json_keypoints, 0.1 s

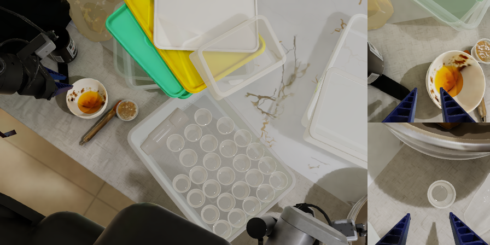R 255 -285 73, 26 -38 -89, -84 -55 -1, 53. L 324 391 75, 44 -41 -80, -41 -88 22, 33. Camera 147 -19 1065, 21 10 -97, 44 -90 0
{"right": {"points": [224.1, -239.4, 179.7, 286.0, -264.8, 73.6, 224.8, -305.1, 72.8]}, "left": {"points": [271.0, 440.1, 171.1, 313.1, 367.9, 81.1, 334.7, 414.5, 69.2]}}

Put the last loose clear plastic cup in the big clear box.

{"right": {"points": [224.7, -244.8, 176.6, 285.0, -274.0, 70.3, 220.9, -311.8, 70.3]}, "left": {"points": [271.0, 440.0, 171.0, 313.1, 367.9, 80.9, 334.6, 414.1, 69.1]}}
